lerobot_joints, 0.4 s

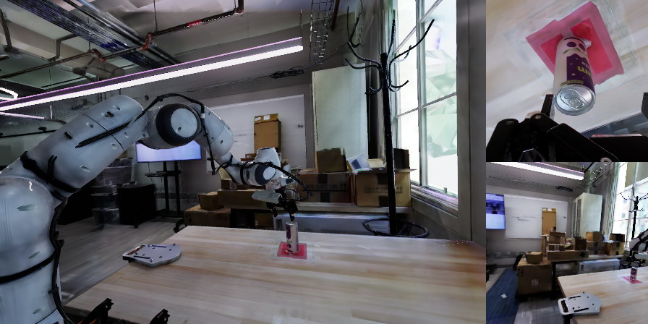R joints -28 48 0 -79 0 146 -3, 720 -381 159, 28 -15 -95, 47 88 0, 87. Camera -210 -496 470, 95 30 -4, 30 -95 -6
{"j1.pos": -27.6, "j2.pos": 47.6, "j3.pos": -0.4, "j4.pos": -78.9, "j5.pos": 0.1, "j6.pos": 145.7, "j7.pos": -2.7, "grip.pos": 100}

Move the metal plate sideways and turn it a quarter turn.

{"j1.pos": -21.7, "j2.pos": 36.3, "j3.pos": -1.8, "j4.pos": -95.6, "j5.pos": -1.4, "j6.pos": 148.6, "j7.pos": 0.9, "grip.pos": 100}
